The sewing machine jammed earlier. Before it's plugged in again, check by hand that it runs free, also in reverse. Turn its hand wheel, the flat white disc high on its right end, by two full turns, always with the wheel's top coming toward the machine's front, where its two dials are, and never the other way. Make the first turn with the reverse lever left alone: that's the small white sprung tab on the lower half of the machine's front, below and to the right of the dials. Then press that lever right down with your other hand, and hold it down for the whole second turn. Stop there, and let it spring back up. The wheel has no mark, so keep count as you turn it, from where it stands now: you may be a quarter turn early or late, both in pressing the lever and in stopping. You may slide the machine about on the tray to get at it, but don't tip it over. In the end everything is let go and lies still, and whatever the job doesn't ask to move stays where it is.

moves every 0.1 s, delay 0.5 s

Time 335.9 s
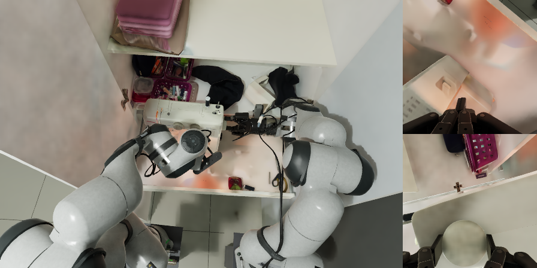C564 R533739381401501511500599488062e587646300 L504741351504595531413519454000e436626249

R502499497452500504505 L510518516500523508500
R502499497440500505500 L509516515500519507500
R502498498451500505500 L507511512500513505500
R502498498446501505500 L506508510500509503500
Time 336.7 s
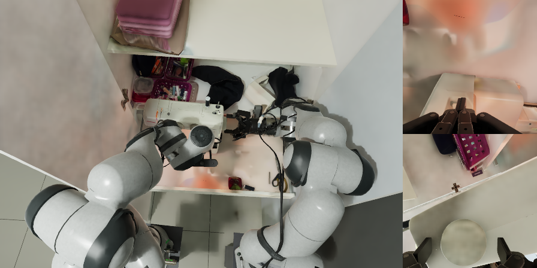C564 R532739380400502509497587450090e587646300 L510753357503596528400502505000e447623264

R502498500452501505500 L504503504
R502499500447502505500 L504503505
R501499501442502505500 L504503505
R501499501452502504500 L504502504
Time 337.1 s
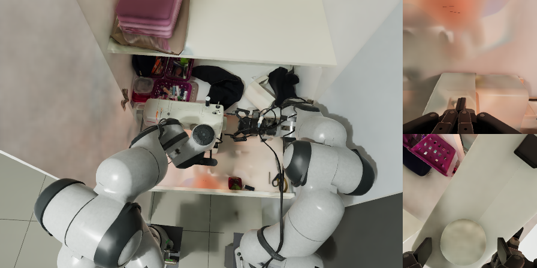C564 R532739380400502509493549413090e587646300 L511754359503596528400500510000e450623266

R500498502447502505500 L504503504
R500498502442502505500 L504503504
R501498502452503504500 L504503504
R501497503447503505500 L504503504
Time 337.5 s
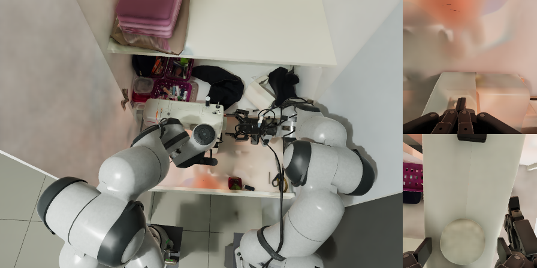C564 R533739379400502508492493401090e587646300 L511755360503596528400500510000e451623267

R501497503442503505500 L505503504
R501497503452503504500 L505503503
R501497504452503504500 L505503503
R501496504451503504500 L504503503
